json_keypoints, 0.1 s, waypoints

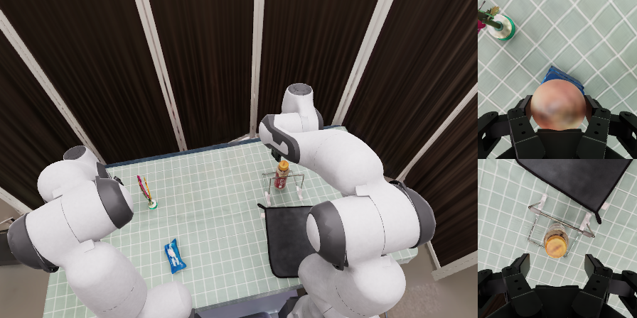R 527 -216 248, 0 0 -100, -47 88 0, 68. L 468 484 92, -1 -1 -100, -79 61 0, 60. Camera -109 8 1160, 57 -4 -82, -8 -100 -1
{"right": {"points": [527.1, -215.8, 367.7, 547.5, -255.0, 247.7, 506.4, -177.1, 247.6]}, "left": {"points": [469.4, 484.8, 212.2, 436.1, 508.4, 92.4, 500.1, 459.5, 92.1]}}

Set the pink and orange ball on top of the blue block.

{"right": {"points": [527.0, -215.9, 366.4, 547.4, -254.8, 246.3, 506.3, -176.8, 246.4]}, "left": {"points": [469.9, 487.9, 212.4, 453.1, 499.5, 92.4, 485.8, 475.4, 92.4]}}
